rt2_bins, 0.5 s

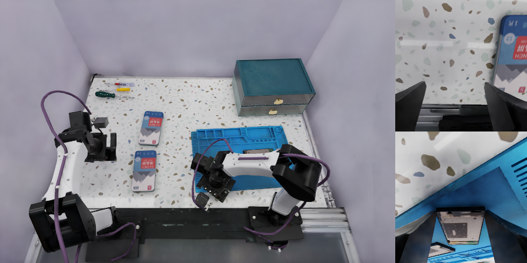R 155 -107 20, -2 0 -100, 61 80 -1, 69. L 243 342 128, 36 -2 -93, -4 -100 0, 80. Camera -158 30 957, 51 -6 -86, -8 -100 2

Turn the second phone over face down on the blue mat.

0 128 130 128 128 129 127 84 128 128 128 128 128 128 22
